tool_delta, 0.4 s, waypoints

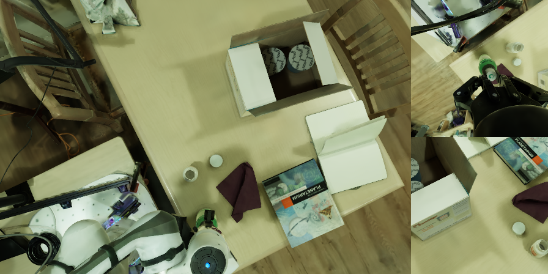R 6 1063 -212, 0 100 0, 11 0 99, 31. Camera 1270, 0 100 5, 100 0 0

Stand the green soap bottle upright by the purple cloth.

R498499508500499500470
